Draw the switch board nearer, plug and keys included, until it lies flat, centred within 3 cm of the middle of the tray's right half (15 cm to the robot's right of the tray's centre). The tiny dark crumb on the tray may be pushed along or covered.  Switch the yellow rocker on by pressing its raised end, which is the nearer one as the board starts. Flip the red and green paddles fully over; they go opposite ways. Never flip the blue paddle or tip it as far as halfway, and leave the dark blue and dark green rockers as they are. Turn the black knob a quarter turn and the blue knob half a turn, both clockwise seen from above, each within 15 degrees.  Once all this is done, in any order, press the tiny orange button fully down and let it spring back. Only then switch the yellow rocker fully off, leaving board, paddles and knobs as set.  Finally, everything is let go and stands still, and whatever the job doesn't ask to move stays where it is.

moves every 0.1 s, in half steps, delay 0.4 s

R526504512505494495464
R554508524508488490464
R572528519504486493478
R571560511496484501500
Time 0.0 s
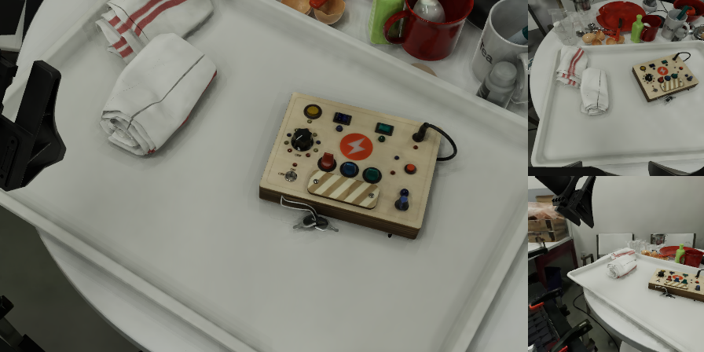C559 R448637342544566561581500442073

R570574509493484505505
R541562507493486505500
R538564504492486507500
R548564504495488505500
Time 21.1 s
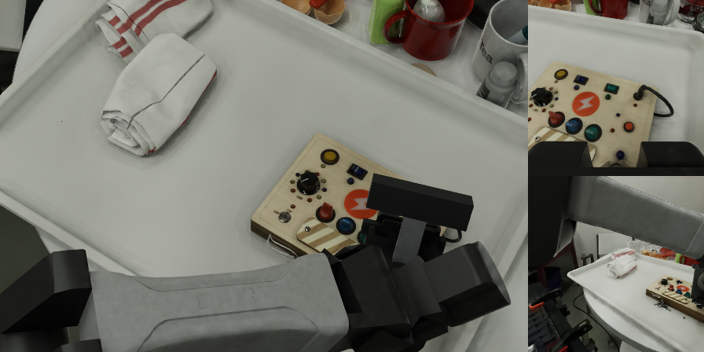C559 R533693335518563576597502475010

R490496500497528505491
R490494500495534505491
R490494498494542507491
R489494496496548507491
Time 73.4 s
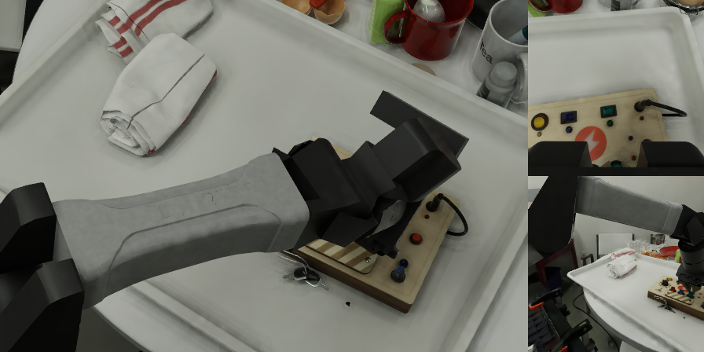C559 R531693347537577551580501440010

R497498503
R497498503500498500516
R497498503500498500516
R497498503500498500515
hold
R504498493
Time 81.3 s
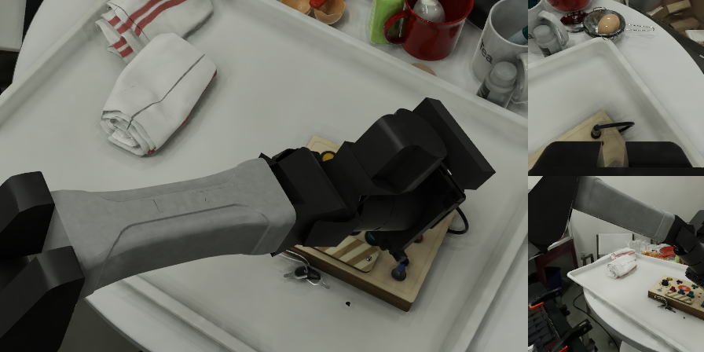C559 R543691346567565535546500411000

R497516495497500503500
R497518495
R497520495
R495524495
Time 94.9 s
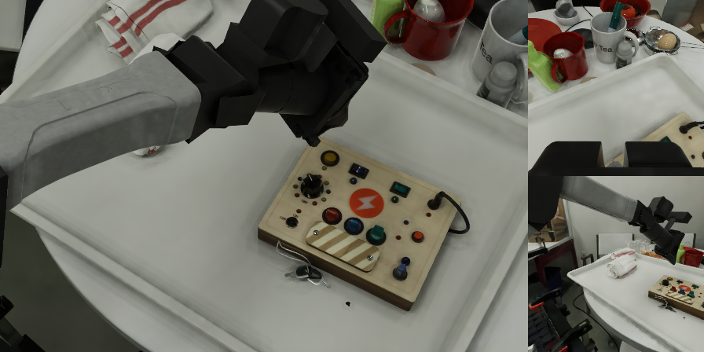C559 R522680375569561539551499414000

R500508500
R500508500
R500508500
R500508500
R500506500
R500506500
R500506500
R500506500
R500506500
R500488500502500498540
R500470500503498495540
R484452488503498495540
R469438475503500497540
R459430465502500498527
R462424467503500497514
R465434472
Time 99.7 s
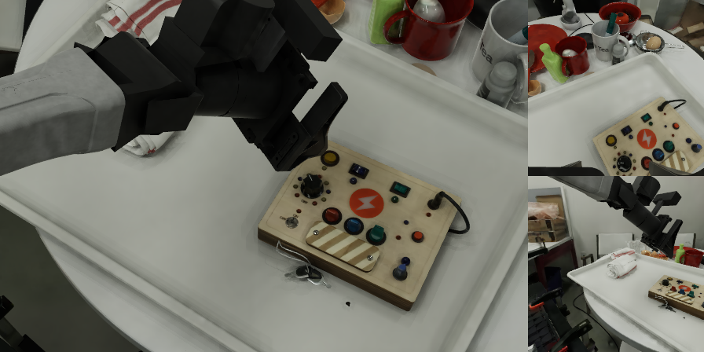C559 R510666364569560540550499414074

hold
hold
hold
hold
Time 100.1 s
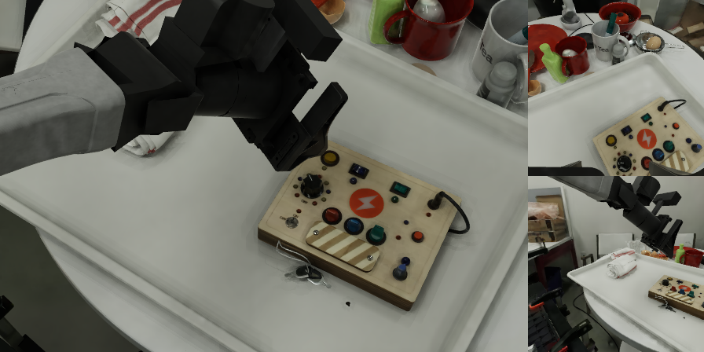C559 R510666364569560540550499414074

done
